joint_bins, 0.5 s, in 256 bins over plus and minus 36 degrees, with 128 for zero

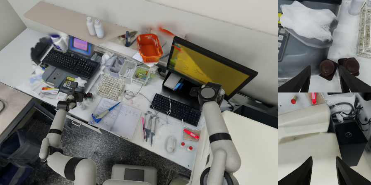R joints -126 41 -114 -67 23 33 -90, 409 -383 406, -10 -33 -94, 88 -46 6, 36. L joints -25 53 -13 -82 52 38 -9, 591 425 96, 73 -5 -68, -7 -100 0, 43. Camera 68 -35 1128, 48 3 -88, 8 -100 1

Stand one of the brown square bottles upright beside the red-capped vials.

128 128 128 128 128 128 128 103 127 117 126 142 117 121 123 124
